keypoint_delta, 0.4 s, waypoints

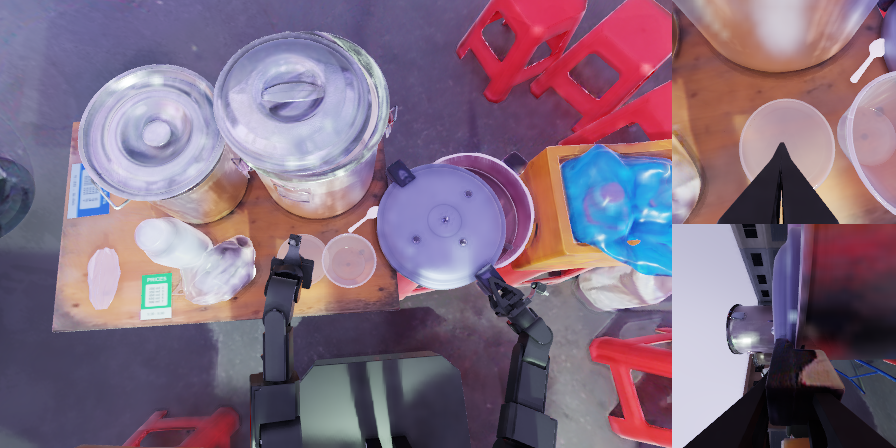R 401 1048 90, -61 0 79, 0 100 0, 30. L -107 1016 150, 11 82 56, 98 0 -19, 0. Camera 1068, -1 97 23, 100 1 0

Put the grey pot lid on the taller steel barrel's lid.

R511499490501530502501471502 L500500500
